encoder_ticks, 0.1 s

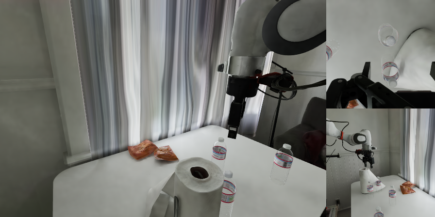R joints -1 -21 24 -128 8 110 -5, 414 196 340, -1 0 -100, -42 91 0, 88. Camera 185 624 547, 78 -55 -30, -58 -82 2
2035,1811,2316,595,2136,3296,1986,88

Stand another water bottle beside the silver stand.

done
